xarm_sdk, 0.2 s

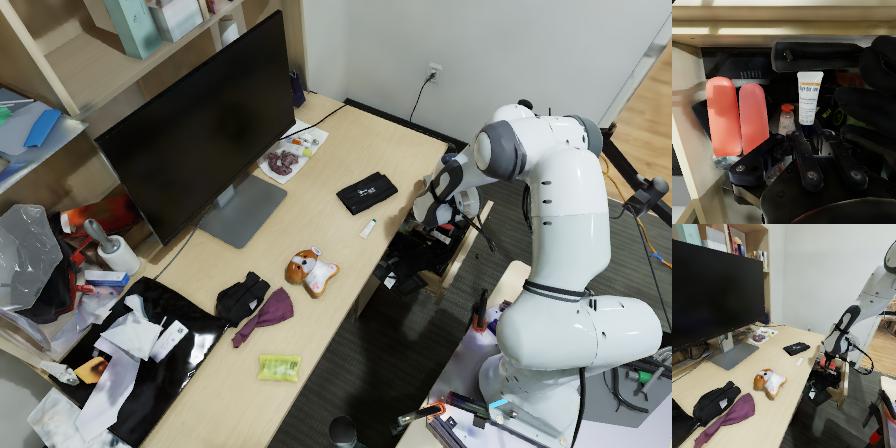R 391 -380 -135, 0 0 -100, -10 100 0, 18. Camera 158 441 1056, 35 -45 -82, -79 -61 0
arm.set_servo_cartesian([390.8, -380.4, -135.0, -179.9, -0.2, -174.5])
arm.set_gripper_position(175)

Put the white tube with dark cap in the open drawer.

arm.set_servo_cartesian([398.4, -383.3, -142.7, -179.9, 0.3, -175.2])
arm.set_gripper_position(0)
